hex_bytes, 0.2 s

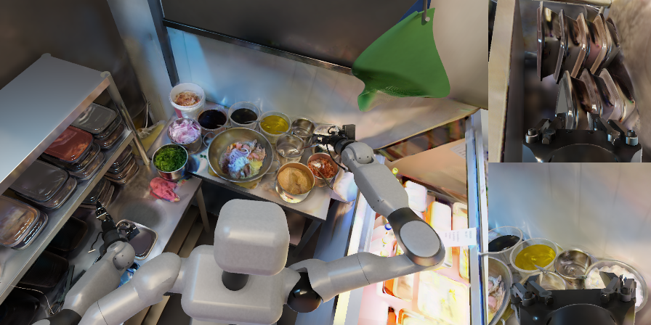R 374 975 786, -15 58 80, 98 1 18, 88. L -584 1127 496, -56 25 79, 14 97 -21, 31. Camera 1276, 2 84 54, 100 -3 0

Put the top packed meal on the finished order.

8008008008008008000007E77EC885800800800A26
